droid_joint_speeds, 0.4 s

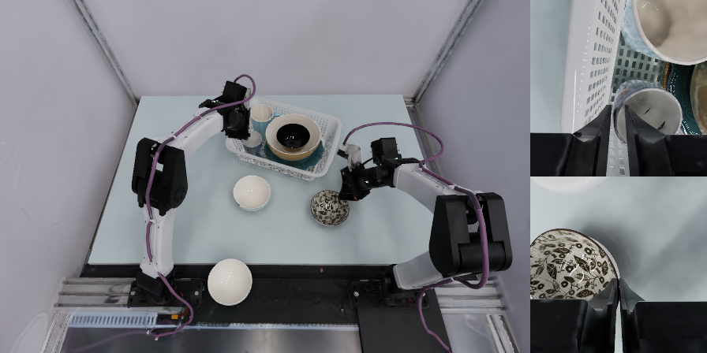R joints 3 88 48 -29 -33 -25, 284 -208 60, 27 56 -78, 62 -73 -31, 3. L joints -22 126 106 -35 -2 -13, 496 107 94, 54 -18 -82, -16 -98 10, 16. Camera -119 13 856, 51 2 -86, 1 -100 -2

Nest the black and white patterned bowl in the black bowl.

[0.00, -0.17, 0.39, -0.58, 0.01, 0.01, 1.00, -0.01, -0.14, 0.19, -0.34, 0.00, -0.01, 0.82]
